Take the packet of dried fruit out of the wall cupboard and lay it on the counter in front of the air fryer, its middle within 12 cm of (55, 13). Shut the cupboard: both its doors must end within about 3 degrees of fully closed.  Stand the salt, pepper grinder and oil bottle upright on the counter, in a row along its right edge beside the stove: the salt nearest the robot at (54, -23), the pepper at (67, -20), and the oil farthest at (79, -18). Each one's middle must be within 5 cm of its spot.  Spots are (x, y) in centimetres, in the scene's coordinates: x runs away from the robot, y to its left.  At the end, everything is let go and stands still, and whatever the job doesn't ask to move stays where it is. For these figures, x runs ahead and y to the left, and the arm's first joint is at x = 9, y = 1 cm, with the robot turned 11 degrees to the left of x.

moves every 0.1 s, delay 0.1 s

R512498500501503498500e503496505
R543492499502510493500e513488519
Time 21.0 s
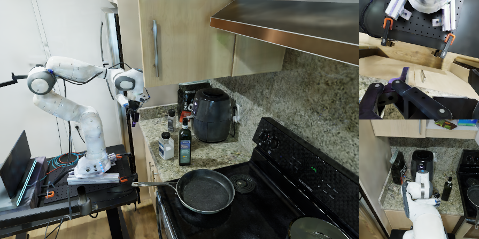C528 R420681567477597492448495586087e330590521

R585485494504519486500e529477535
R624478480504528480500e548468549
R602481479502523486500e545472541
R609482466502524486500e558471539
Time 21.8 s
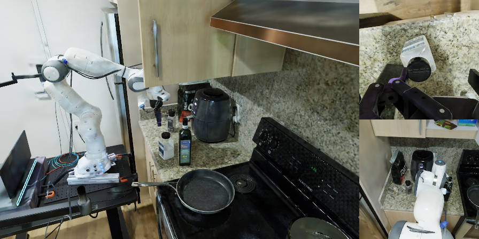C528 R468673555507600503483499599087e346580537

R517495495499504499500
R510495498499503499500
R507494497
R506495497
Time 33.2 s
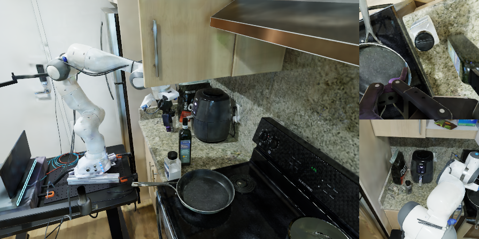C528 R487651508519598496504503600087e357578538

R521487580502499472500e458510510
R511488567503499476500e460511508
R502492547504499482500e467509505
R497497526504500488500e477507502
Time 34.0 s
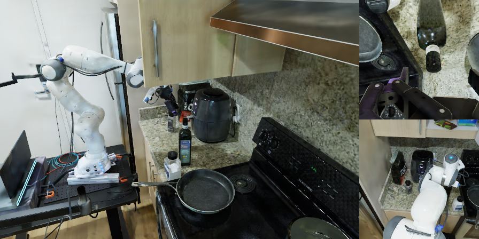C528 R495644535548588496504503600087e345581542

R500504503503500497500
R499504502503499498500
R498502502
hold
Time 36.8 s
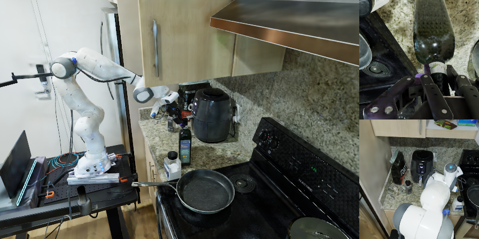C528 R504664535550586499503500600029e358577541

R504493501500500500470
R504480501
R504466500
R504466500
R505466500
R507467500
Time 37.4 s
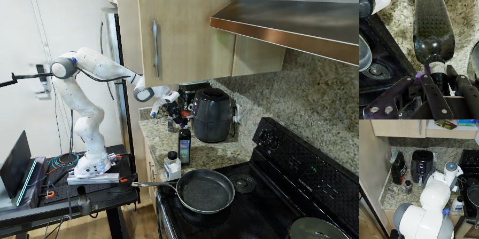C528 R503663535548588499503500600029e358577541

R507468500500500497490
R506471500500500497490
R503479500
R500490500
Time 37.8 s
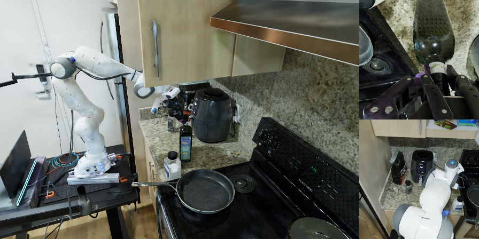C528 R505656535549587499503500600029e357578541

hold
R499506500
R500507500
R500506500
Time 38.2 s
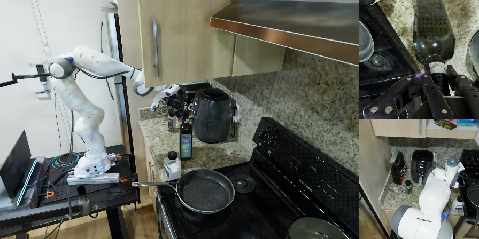C528 R504654535550587499503500600029e355578541

R501505500
R501504500
R502502500
R502501500
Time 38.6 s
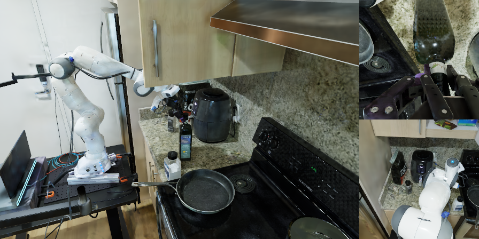C528 R504655535549587499503500600029e356578541

R502499500
R502499500
R502499500
hold
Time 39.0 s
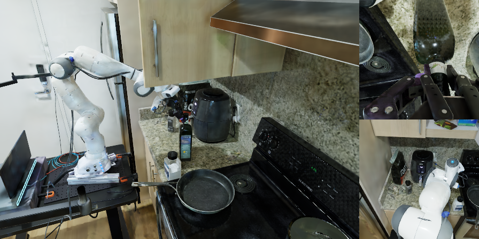C528 R504655535549587499503500600029e356578541

hold
hold
hold
R513498496
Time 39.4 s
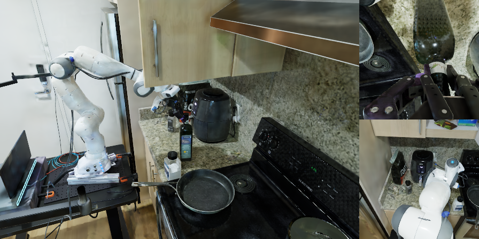C528 R505655535550587499503500600029e357578541

R526497493500501500490
R538495490
R547493487500502500490
R553493486
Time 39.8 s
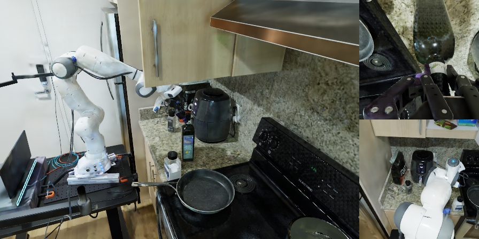C528 R509655534550586499504499600029e361577540

R555494486499502501490
R555496485499502501490
R555498485
R554500484499503501490
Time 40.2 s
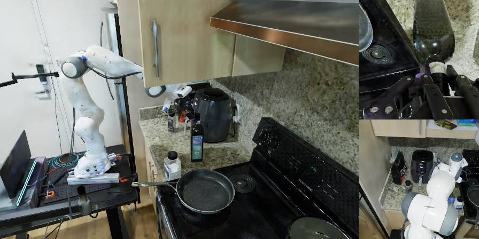C528 R522654531551586498505499600029e373577540

R553501483
R552503483500503501490
R552504483500503501490
R551506484500503502490
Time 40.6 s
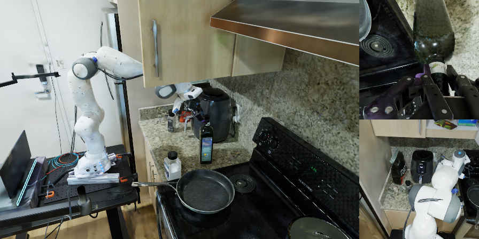C528 R535655527551586497507500600029e386578539

R551507484500503502490
R539515488
R528523491
R516522494
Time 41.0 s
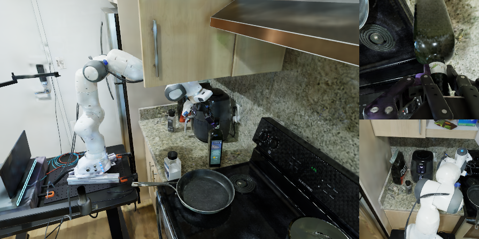C528 R547658524551586495508501600029e398581538

R509517495
R506509496
R505504496
R503503497
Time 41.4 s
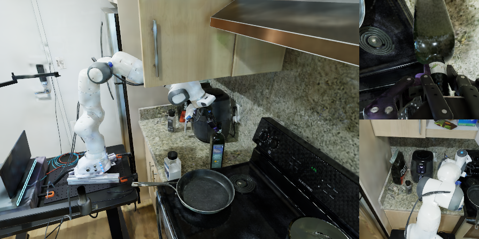C528 R549664523550587495508501600029e402583538

R503503497
R503503497501501500524
R503504497501501500524
R502504497501501501524
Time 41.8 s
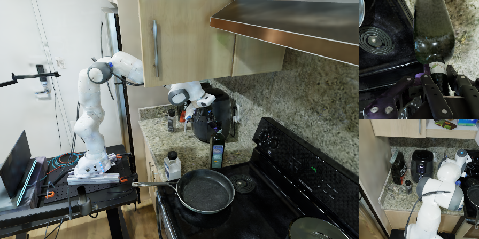C528 R550663523551586495509501600033e402583538

R498510498501501503517
R492513499501501505540
R489511501501500505534
R482493503501500504533
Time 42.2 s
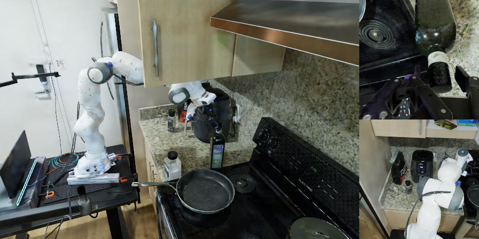C528 R552660522553585495510500600059e402583538

R474475504501500504524
R464463504500500504515
R456455503500500503506
R455469500500500503500
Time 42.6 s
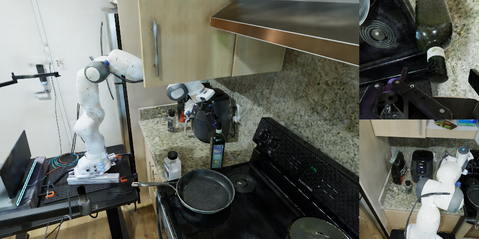C528 R548653523552585495509500600088e398581538

R457487497500500504500
R461504495500500504500
R467513495499500504500
R471515496499499504500
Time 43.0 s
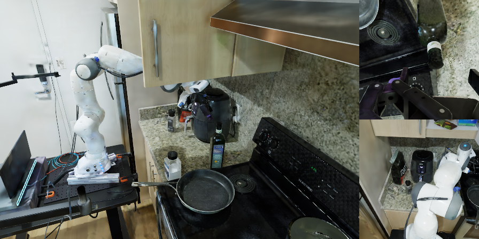C528 R541643522552585495510499599088e389579538

R474513497499499503500
R475510497499499503500
R476509496499499503500
R476509496499499502500
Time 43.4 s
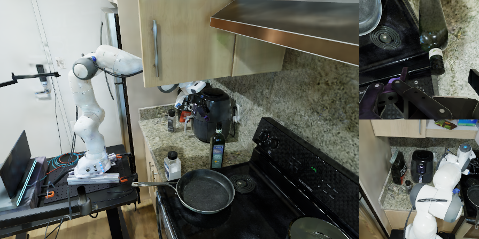C528 R537644521551586495511499599088e386578539

R479509497499498503500
R481510498499498503500
R484510499499498502500
R485510499499498503500
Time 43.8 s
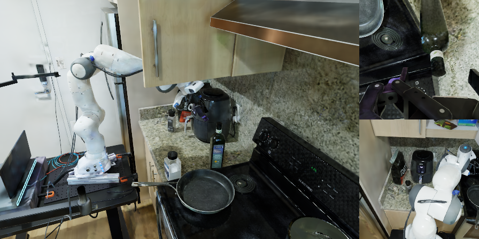C528 R535644521551586495511499599088e384578539

R486510499499498503500
R486510499
R488509499
R490506499
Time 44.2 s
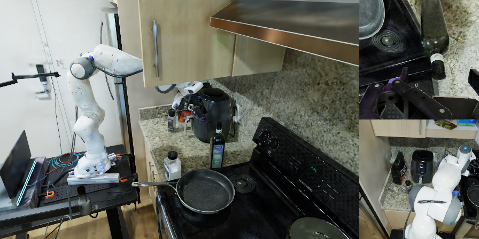C528 R533646520550586495510500600088e383577539

R494502500
R497500501
hold
R502499501
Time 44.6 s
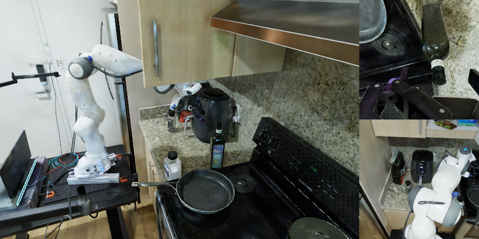C528 R531647520549587495509500600088e381577539

R502500501
R503500501
R503500501
R503500501
R503500500
R502500500
R502500499
R502500499
R502503510500499500500e503500500
R502510538500494503500e505501503
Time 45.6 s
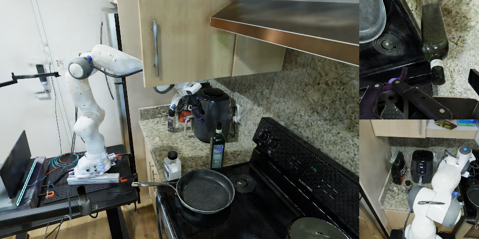C528 R531647521549587495509500600088e381577539

R497522579501487507500e508501506
R488533622500479512500e511502510
R489527600500483509500e509501509
R477532618499480511500e510502512
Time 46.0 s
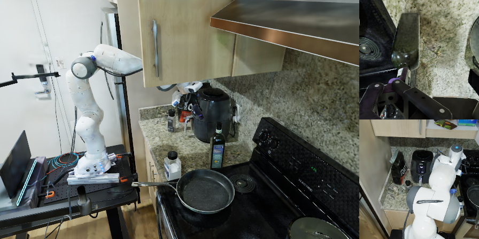C528 R529652544543590502495500600088e383577541

R459537632497477514500e510502515
R465529601498482511500e508502512
R449532617496478512500e508502515
R432535619494476514500e507503517
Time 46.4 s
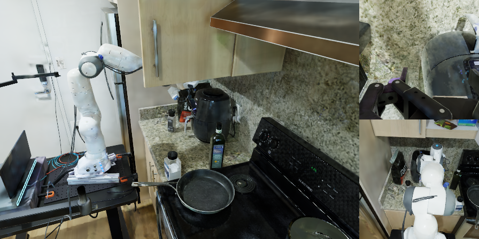C528 R518662582529595509471500596088e385578545

R446527587495482511500e505502513
R436527589494481510500e504502515
R433525579493481509500e503503515
R432524571493482509500e502502515
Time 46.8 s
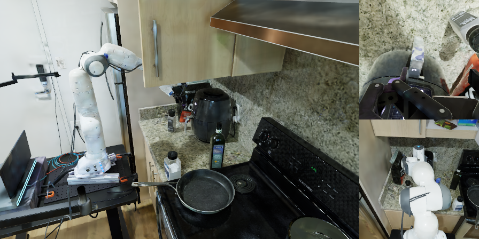C528 R497671613515598510449499586088e385578549

R447518553494486506500e502502512
R472510527496493503500e502502507
R493504507497498501500
R504501497
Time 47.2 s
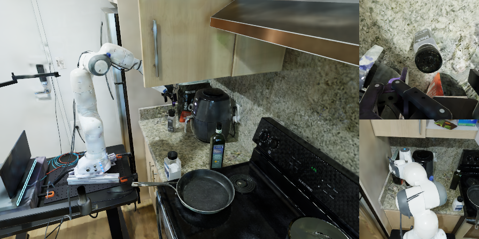C528 R480677630506600507436499577088e385579553

R506500495
R506500497
R506500497
R506500498
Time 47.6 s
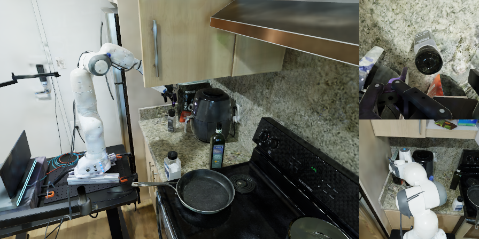C528 R480677630506600506436499577088e385579553

R504500499
R502500500
hold
hold
